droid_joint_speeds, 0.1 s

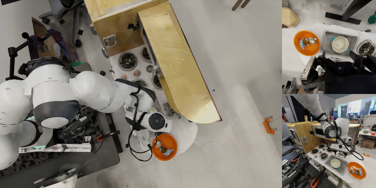R joints 15 52 -25 -109 43 151 -54, 575 -127 222, -1 0 -100, -24 97 0, 88. Camera 511 -135 1370, 5 16 -99, 96 -30 0

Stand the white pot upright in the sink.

[0.00, 0.01, 0.00, 0.01, 0.01, 0.00, 0.00, 0.00]
